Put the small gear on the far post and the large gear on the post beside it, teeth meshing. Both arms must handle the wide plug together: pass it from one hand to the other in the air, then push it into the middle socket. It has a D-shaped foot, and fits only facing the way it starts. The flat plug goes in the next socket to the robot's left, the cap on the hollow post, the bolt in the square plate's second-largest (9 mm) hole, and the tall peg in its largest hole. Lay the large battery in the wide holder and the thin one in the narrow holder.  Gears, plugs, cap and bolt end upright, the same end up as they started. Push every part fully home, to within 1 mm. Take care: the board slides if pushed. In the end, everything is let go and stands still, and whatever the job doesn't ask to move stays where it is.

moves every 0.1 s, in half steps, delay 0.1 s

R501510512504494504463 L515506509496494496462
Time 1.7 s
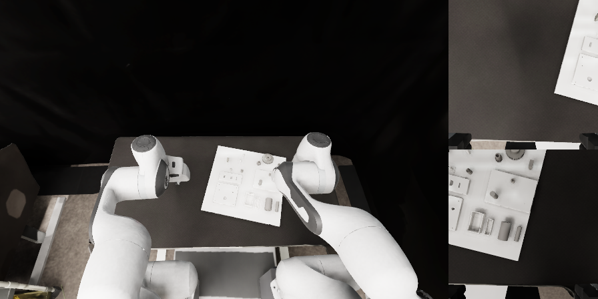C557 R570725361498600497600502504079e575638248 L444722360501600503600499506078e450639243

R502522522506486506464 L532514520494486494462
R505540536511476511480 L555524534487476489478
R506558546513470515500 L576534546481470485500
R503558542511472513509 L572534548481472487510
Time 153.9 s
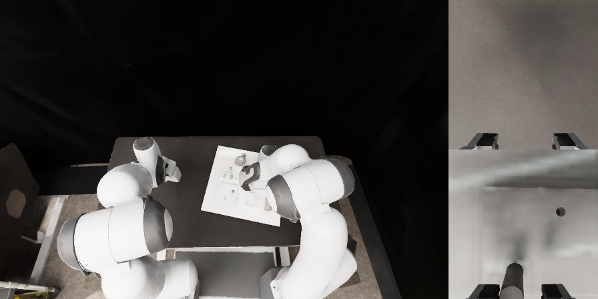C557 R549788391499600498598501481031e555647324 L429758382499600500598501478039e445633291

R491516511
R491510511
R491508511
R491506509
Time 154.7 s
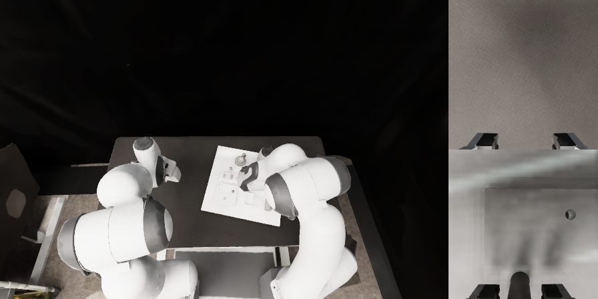C557 R547790392498600500598502480031e554648326 L429758382499600500598501478039e445633291

hold
hold
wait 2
R500500500500500498484
R500502500500500498484
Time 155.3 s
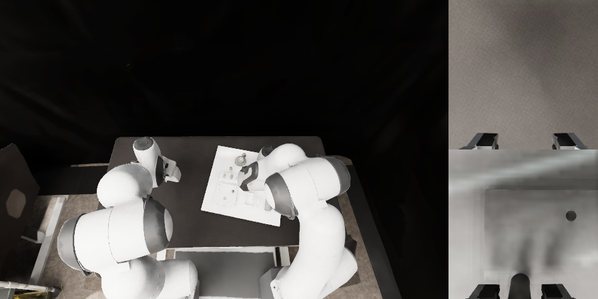C557 R548790393498600500598502480027e554649326 L429758382499600500598501478039e445633291

R500502500500500498489
hold
R500502500500500498486
R500500500500500498486
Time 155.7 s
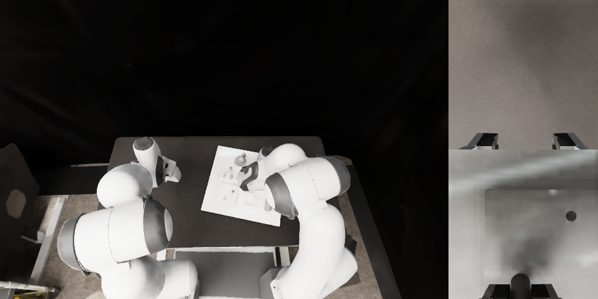C557 R548790393498600500598502480015e554649326 L429758382499600500598501478039e445633291

R500500500500500498486
hold
hold
hold
hold
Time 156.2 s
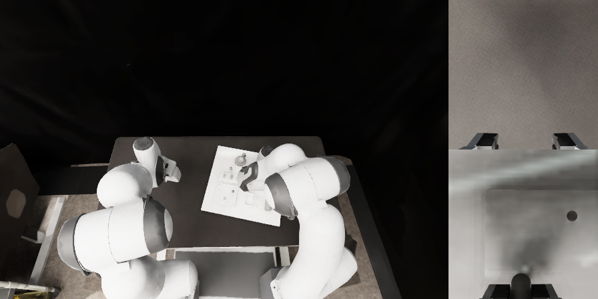C557 R547790393498600500598502481015e554649326 L429758382499600500598501478039e445633291

hold
hold
hold
R500498500
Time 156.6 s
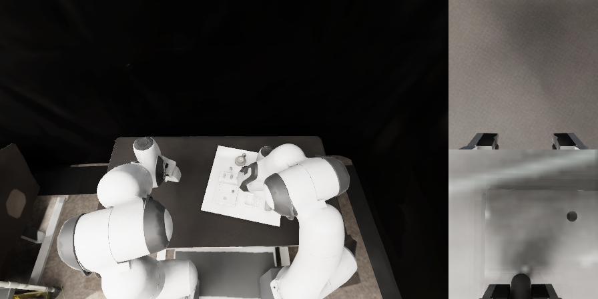C557 R547790393499600500598501481015e553649326 L429758382499600500598501478039e445633291

R500494500500498500490
R500488500
R498482500
R500476500
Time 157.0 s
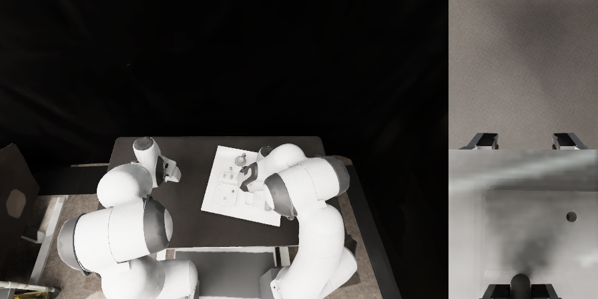C557 R547790393499600500598501481015e553649326 L429758382499600500598501478039e445633291

R500468498
R500460498
R500454498
R487446493
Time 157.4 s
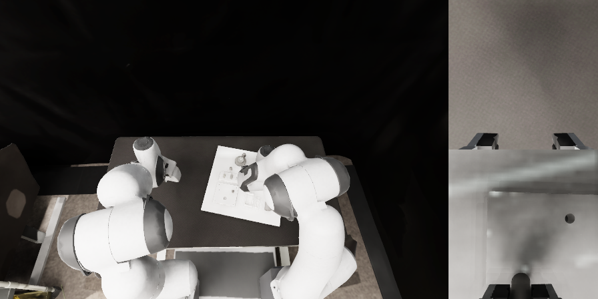C557 R547789393500600500598500482015e553648325 L429758382499600500598501478039e445633291

R475442486
R448446472
R424454456
R422466448
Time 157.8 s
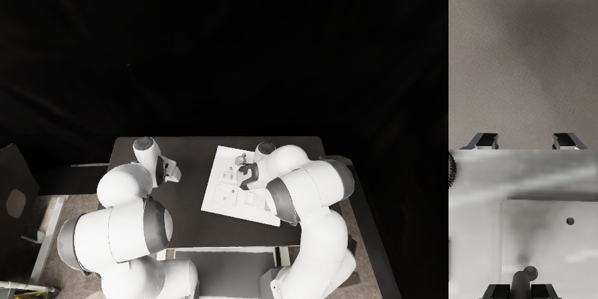C557 R543783394500600501598500481015e553645321 L429758382499600500598501478039e445633291

R417476442
R419482444
R419484444
R417486444498502502490
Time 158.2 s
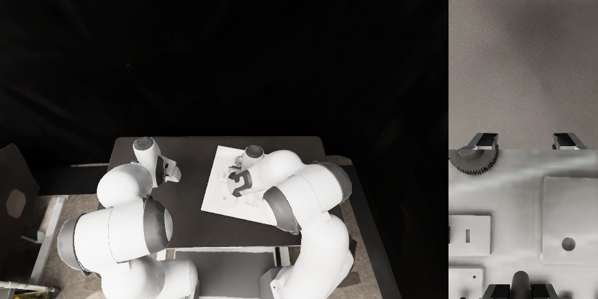C557 R530781388500600502598500482015e550644317 L429758382499600500598501478039e445633291

R413488445
R415488445
R420492448
R428496454
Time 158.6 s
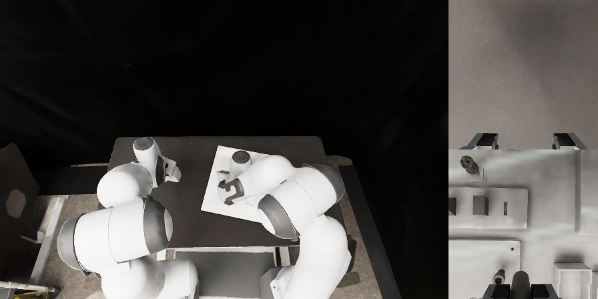C557 R517781382500600502598500481015e547644314 L429758382499600500598501478039e445633291

R439500463
R449502470
R467502483
R475510488
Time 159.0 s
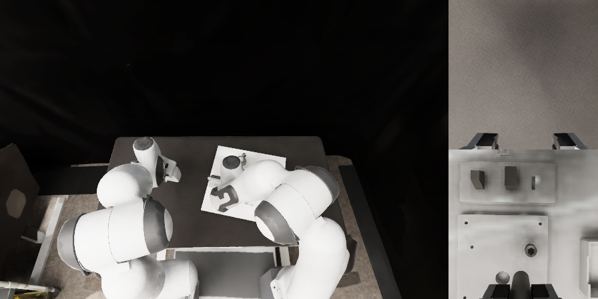C557 R508782376500600501598500481015e544644312 L429758382499600500598501478039e445633291

R479516492
R481520491
R481520493
R479520494
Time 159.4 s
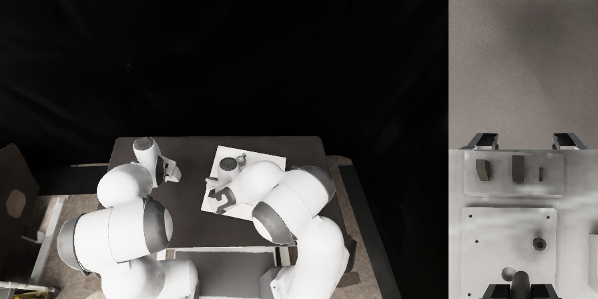C557 R506784375500600501598500481015e542645313 L429758382499600500598501478039e445633291

R479518494
R479516494
R481514493
R484508495
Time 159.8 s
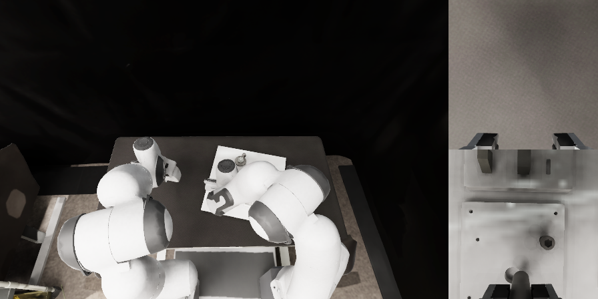C557 R505786375501600501598499481015e540646314 L429758382499600500598501478039e445633291

R488504497
R490502497
R490500497500502506490
R490500497500504506490
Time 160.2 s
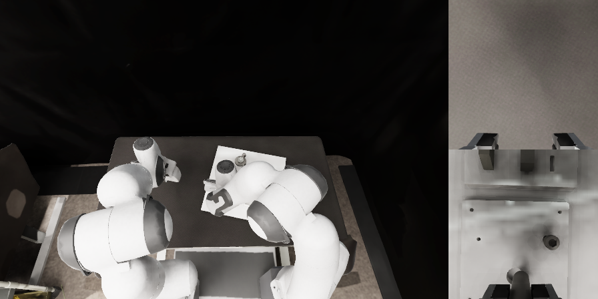C557 R504787374501600501598499481015e540647314 L429758382499600500598501478039e445633291

R492500497
hold
hold
R504500500
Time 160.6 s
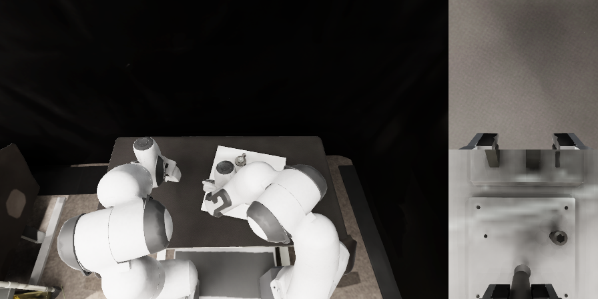C557 R502787374499600501598501480015e539647314 L429758382499600500598501478039e445633291

R504500500
hold
hold
hold
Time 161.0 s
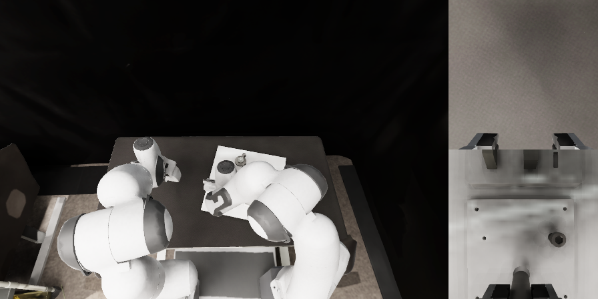C557 R503787374499600501598502479015e540647315 L429758382499600500598501478039e445633291

hold
hold
R502502500504498498490
R502504502510498497490
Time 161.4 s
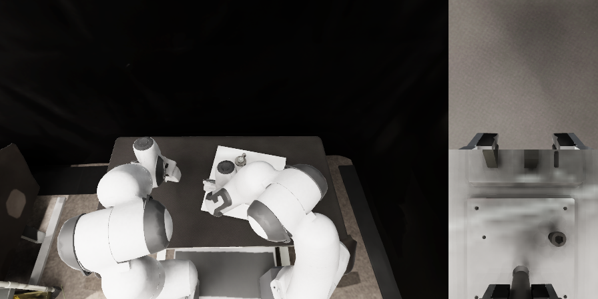C557 R503787374498600501598502480015e540647315 L429758382499600500598501478039e445633291

R502504502510498497490
R502504500508500495490
R502502500506500496490
R502502504
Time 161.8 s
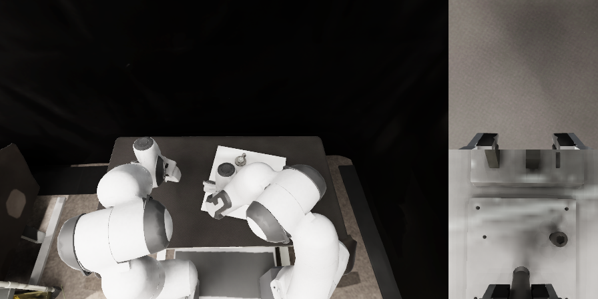C557 R503788374498600504598503481015e539647314 L429758382499600500598501478039e445633291

R502500504
R502502504
hold
hold
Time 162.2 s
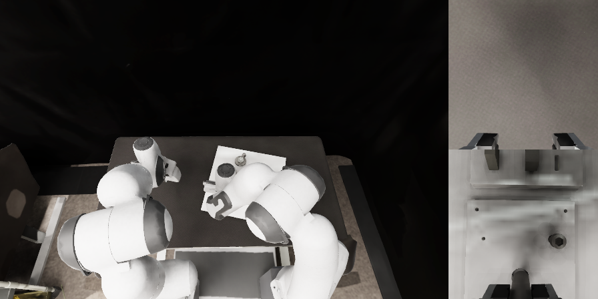C557 R503788374499600505598502481015e538648314 L429758382499600500598501478039e445633291

hold
hold
R500502500
R500502500
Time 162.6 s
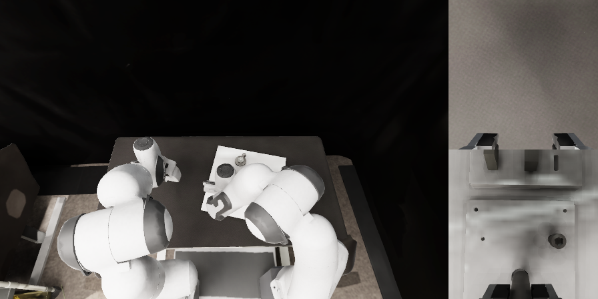C557 R503788374500600506598501481015e538648314 L429758382499600500598501478039e445633291

R500504500
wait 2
R500504500
R500504500
R500506500
R500506500
R500506500
R500506500
R500506500
R500506500
R500504500
R500504500
R500504500
R500494500
R500484500
R500480500
R500474500
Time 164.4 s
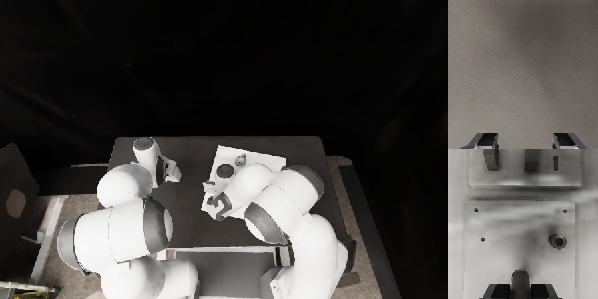C557 R503788374500600506598501480015e538648314 L429758382499600500598501478039e445633291

R498478500
R498482500
R498486498
R498490498
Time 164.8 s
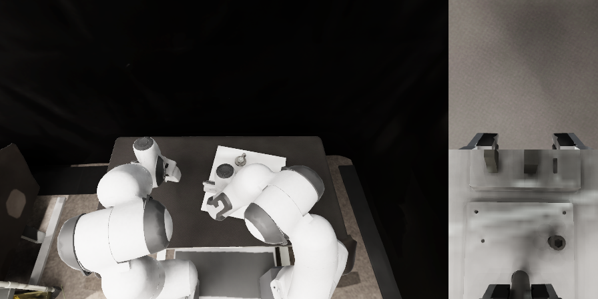C557 R503788375500600507598501480015e538648314 L429758382499600500598501478039e445633291

R498490498
R498490498
R498490498
R498490498
R498490498
R498490498
R498490498
R500492498
R500494498
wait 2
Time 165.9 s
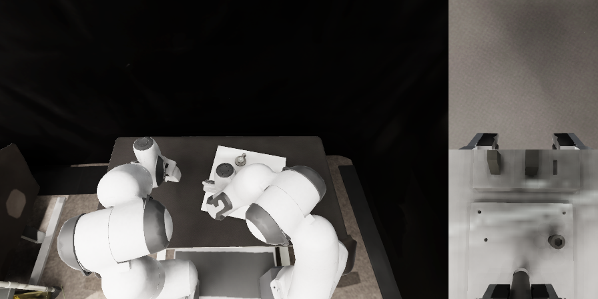C557 R503787374500600506598501480015e538647313 L429758382499600500598501478039e445633291

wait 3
R502506500
R502510500
R502512500
R500512500
R500512500
R500512500
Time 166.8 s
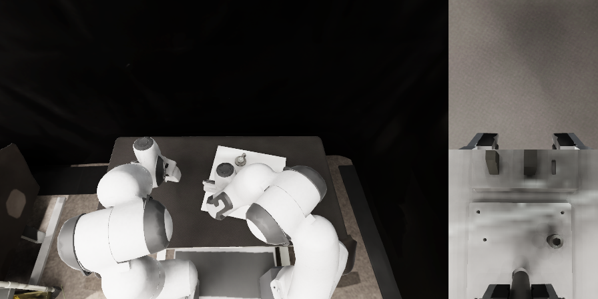C557 R503787374500600506598501480015e539647313 L429758382499600500598501478039e445633291

R500512500
R500512500
R498512500
R498510502
R496506504
R496504506
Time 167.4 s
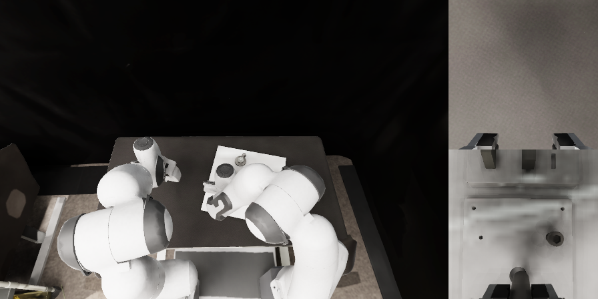C557 R503788374500600505598501480015e538647314 L429758382499600500598501478039e445633291

R498502506
R498504504
R498504504
R498504502
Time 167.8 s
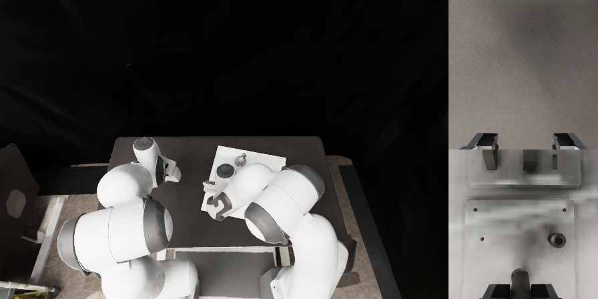C557 R503788374500600506598501480015e538648314 L429758382499600500598501478039e445633291

R500504502
R500504500
R500504500
hold
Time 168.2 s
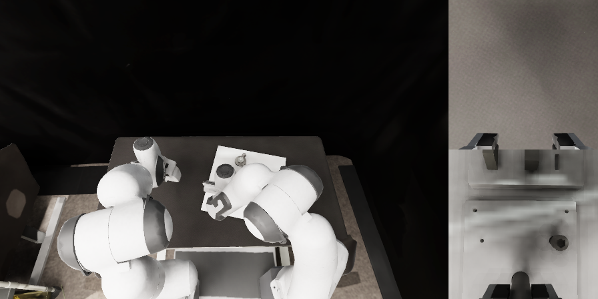C557 R503789374500600506598501480015e537648314 L429758382499600500598501478039e445633291

hold
R500496500
R500496500
R500496500
R500496498
R500496498
R500496498
R500496498
R500496498
R500496498
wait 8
R502506498
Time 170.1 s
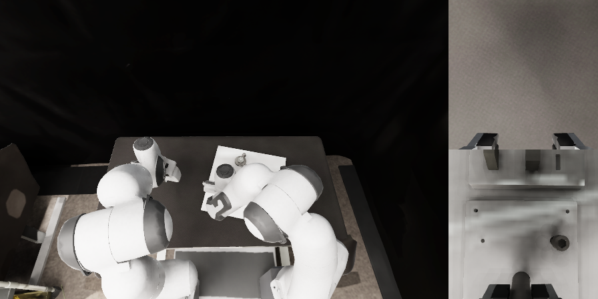C557 R503789375500600506598502480015e537648315 L429758382499600500598501478039e445633291

R502512498
R504518496
R504524496
R504524496
R506530496
R506534494
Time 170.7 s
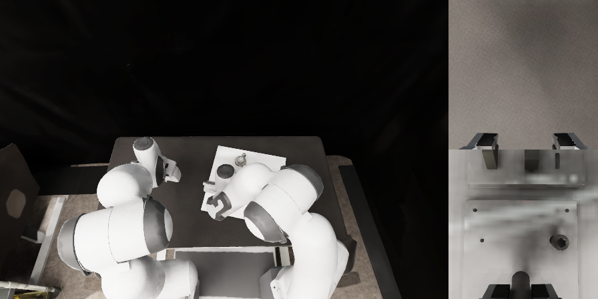C557 R503789374499600506598502480015e538648315 L429758382499600500598501478039e445633291

R506532494
R506536494
R507538491
R507538491
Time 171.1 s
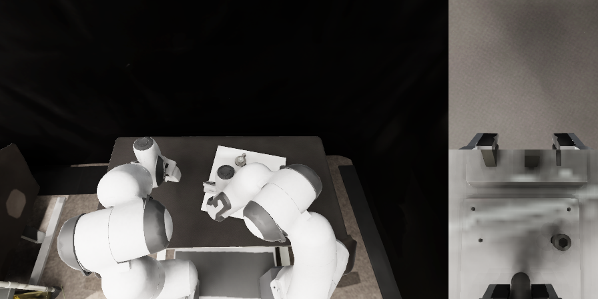C557 R503790374499600506598503480015e537649315 L429758382499600500598501478039e445633291

R500500500500500500490
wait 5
R500504500
R500506500
R500506500
R500508500
R500510500
R500512500
R500512500
R500512500
R500512500
R500512500
R500510500
R500510500
R500510500
R500510500
R500510500500500500516
R500510500500500500516
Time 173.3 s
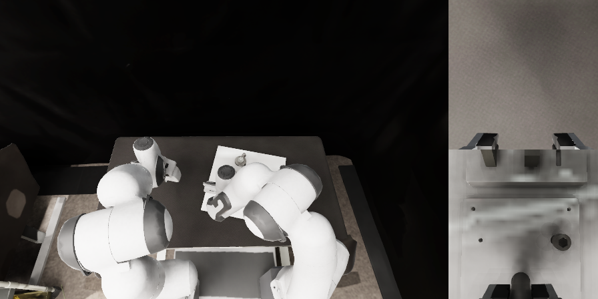C557 R503790374498600507598503480015e537649316 L429758382499600500598501478039e445633291

R500510500500500500515
R500506502
R499498508
R497492510
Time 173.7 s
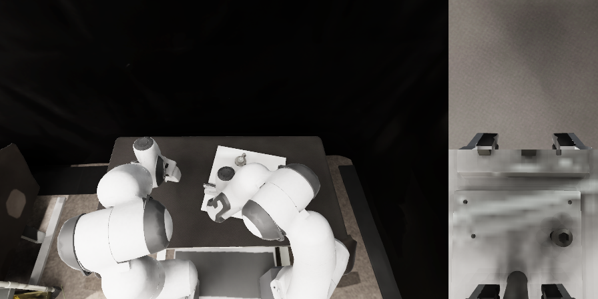C557 R503792373499600506598502480030e537650316 L429758382499600500598501478039e445633291

R497492508
R498494504
R500496500
R500474498
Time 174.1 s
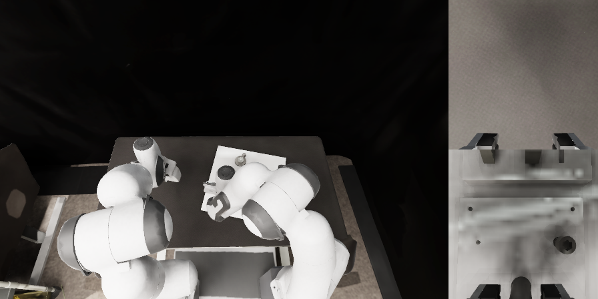C557 R503792375498600506598503480029e537650316 L429758382499600500598501478039e445633291

R502452498
R510416495
R519386490
R553406480496500496513
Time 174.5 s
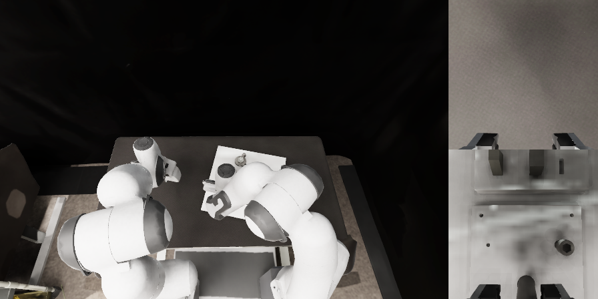C557 R502787376497600507598504480029e539648315 L429758382499600500598501478039e445633291

R580438470496500496513
R603474460494502496509
R585494463496500496500
R586506467
